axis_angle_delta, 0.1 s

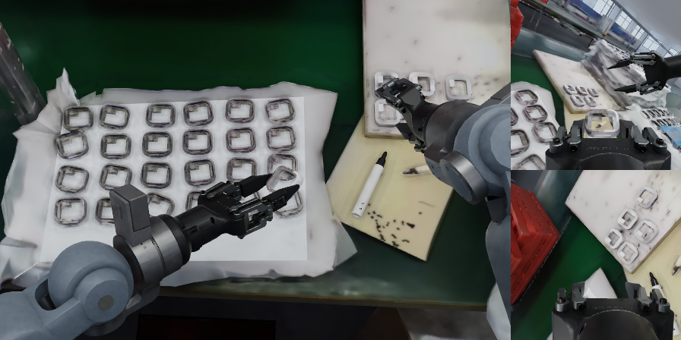R 734 -214 179, 62 23 -75, -54 -56 -63, 60. L 611 -60 166, 60 -75 -28, -56 -64 53, 49. Camera 228 -42 989, 44 2 -90, 5 -100 0

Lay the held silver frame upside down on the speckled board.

right position: -2.7 4.1 2.8; rotation: 0.84 0.35 -0.42 18.9; gripper: 6.0
left position: 3.3 0.8 1.5; rotation: -0.96 0.27 -0.04 11.0; gripper: 3.6
